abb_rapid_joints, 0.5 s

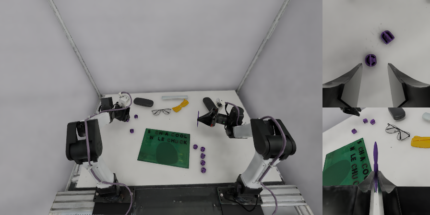R joints -1 105 41 58 -70 13, 376 -156 139, 38 92 -4, 87 -37 -31, 6. L joints 8 103 61 -1 27 26, 448 313 82, 69 -35 -63, -48 -87 -4, 45. Camera -115 52 825, 64 3 -76, 1 -100 -3
T_ROB_R: MoveAbsJ [-1.5,105.5,40.9,58.1,-69.8,12.7], vmax, fine, tool0;
T_ROB_R: g_MoveTo 6.4;
T_ROB_L: MoveAbsJ [8.5,102.6,60.8,-0.9,27.1,26.2], vmax, fine, tool0;
T_ROB_L: g_MoveTo 44.9;

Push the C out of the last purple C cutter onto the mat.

T_ROB_R: g_MoveTo 0.0;
T_ROB_L: MoveAbsJ [11.4,109.2,62.6,2.0,31.8,28.2], vmax, fine, tool0;
T_ROB_L: g_MoveTo 45.5;
